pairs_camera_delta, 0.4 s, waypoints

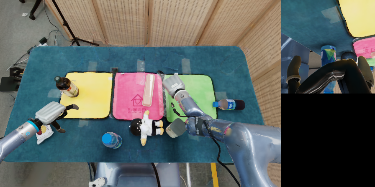R 156 1 787, -15 53 83, -40 -80 44, 0, tips -21 102 94, -44 114 129, -48 85 91, -60 85 75, -70 83 58. L -334 125 730, 64 52 56, 42 -85 31, 98, tips 37 67 134, 49 159 134, 49 82 87, 57 80 67, 73 82 57. Camera 856, 0 -34 -94

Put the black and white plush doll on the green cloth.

R: position x=-30 y=+38 z=-4 rotation rx=+1.0 ry=+3.9 rz=+7.0 grip=+57 thumb thumb_x=-8 thumb_y=-5 thumb_z=+17 index index_x=-1 index_y=+17 index_z=+4 | L: position x=+0 y=+0 z=+0
